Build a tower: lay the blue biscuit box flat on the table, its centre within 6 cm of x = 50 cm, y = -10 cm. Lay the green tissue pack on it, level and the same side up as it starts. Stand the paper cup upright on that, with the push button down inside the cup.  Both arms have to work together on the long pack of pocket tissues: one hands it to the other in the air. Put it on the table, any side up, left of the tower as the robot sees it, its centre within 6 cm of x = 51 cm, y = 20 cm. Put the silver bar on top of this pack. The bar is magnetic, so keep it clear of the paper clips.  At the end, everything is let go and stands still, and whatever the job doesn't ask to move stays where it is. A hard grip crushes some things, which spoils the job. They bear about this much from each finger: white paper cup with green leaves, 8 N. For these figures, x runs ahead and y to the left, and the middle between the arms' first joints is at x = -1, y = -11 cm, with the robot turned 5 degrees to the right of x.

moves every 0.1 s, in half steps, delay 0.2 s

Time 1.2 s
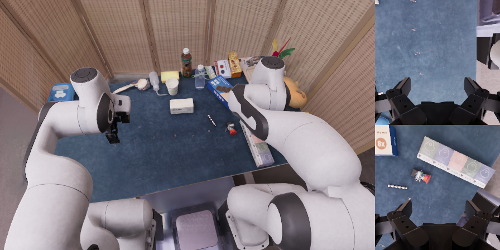C563 R564717368498600499567500426085e564609258 L429700343498600498512498401085e443615227

R543580518502432500500e502490574
R546580514502432498500e502492572
R545580510502434498500e503494570
R544578506500436498500e505496569
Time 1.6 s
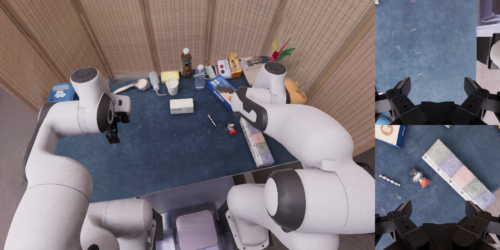C563 R569727372498600499588501453085e564607268 L429700343498600498512498401085e443615227

R542576503500438498500e507498569
R541572501500440498500e508500565
R541568499501442496500e507502561
R538564496501446496500e508502557
